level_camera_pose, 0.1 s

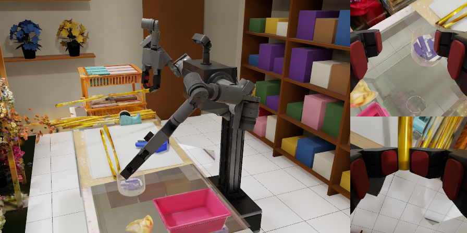R -181 597 2160, -13 99 -5, -69 -6 72, 2. L -184 665 1199, -61 76 22, 34 0 94, 106. Base. Head 0 50. Camera 832, 0 34 94, 100 0 0
R455649790487599495431494572002 L454666550439576522534500594106 B500500500 E500500

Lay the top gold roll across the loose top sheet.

R453646787485599495422491562000 L454666550439576521533500594106 E500499
